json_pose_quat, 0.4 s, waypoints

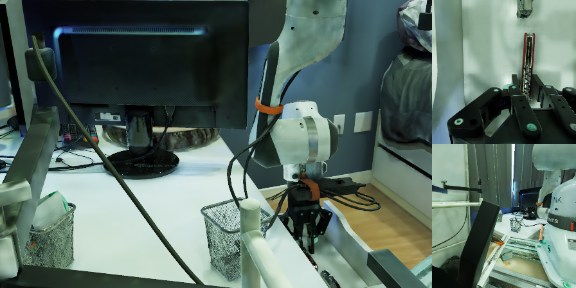R 399 -58 -118, -22 11 -97, 44 90 0, 24. Camera -189 719 514, 71 -60 -36, -65 -76 0
{"arm": {"position": [0.399, -0.058, -0.118], "rotation": [0.122, -0.221, -0.967, -0.029], "gripper": 0.024}}

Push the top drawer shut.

{"arm": {"position": [0.401, -0.059, -0.112], "rotation": [0.122, -0.218, -0.968, -0.027]}}
